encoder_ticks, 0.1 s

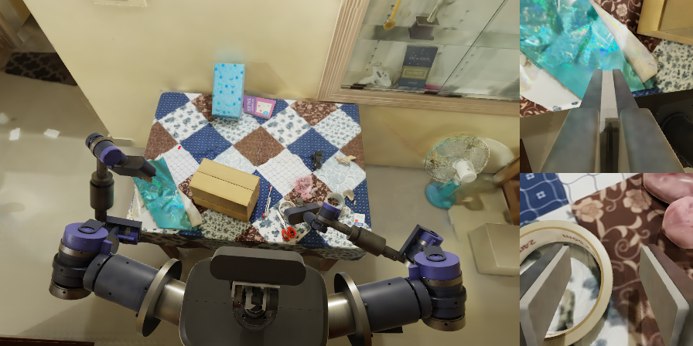R joints 126 -64 -144 -98 13 71 53, 467 -149 43, 61 21 -76, 32 -95 0, 39. L joints 56 72 -95 -116 -41 137 -31, 422 452 278, 11 -22 -97, -10 -97 21, 0. Camera -133 -1 1391, 49 2 -87, 7 -100 2
3480,1320,406,929,2201,2858,2652,39,2681,2872,972,727,1585,3609,1692,0

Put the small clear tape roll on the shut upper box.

3460,1311,416,956,2189,2829,2643,39,2681,2872,972,727,1585,3609,1692,0
